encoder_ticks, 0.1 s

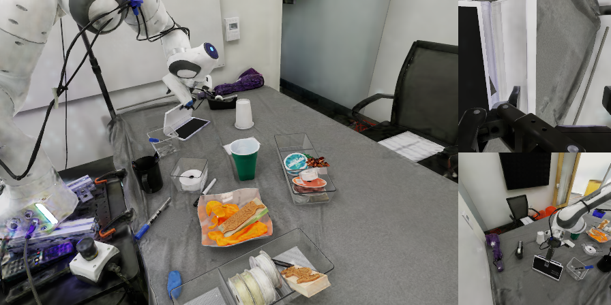R joints -12 43 40 -108 28 133 -31, 496 384 133, -35 63 -69, -35 60 72, 84. Camera 264 -728 588, 32 76 -56, 90 -44 -8
1909,2534,2504,818,2362,3563,1698,84

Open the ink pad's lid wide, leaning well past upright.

1948,2504,2511,787,2365,3606,1738,84
